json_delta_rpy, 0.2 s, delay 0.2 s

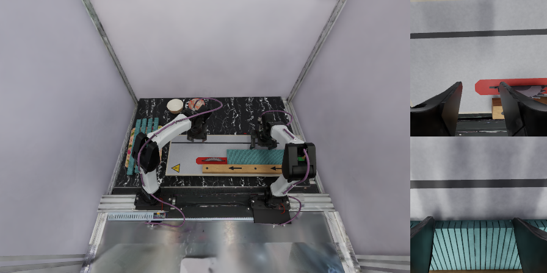R 302 -286 67, 28 0 -96, 1 -100 0, 99. L 301 80 148, 33 0 -94, 0 -100 0, 50. Camera -219 7 979, 54 3 -84, 3 -100 -2

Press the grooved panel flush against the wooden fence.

{"right": {"position": {"x": 5.2, "y": 0.1, "z": 0.8}, "rotation": {"roll": 0.0, "pitch": -0.6, "yaw": -0.1}, "grip": 1.00}}
